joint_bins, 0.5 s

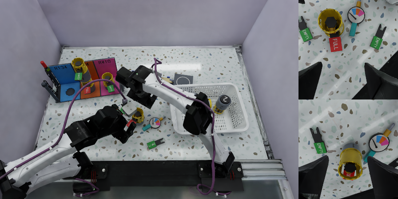R joints 54 131 128 -82 24 85, 294 45 126, 35 -16 -92, -53 -85 -5, 70. L joints -52 46 38 -34 -4 -4, 160 117 150, 51 -54 -67, -72 -69 1, 79. Camera -165 19 967, 49 -1 -87, -1 -100 0

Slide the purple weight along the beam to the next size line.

106 119 105 175 141 64 169 149 167 119 174 136 139 238
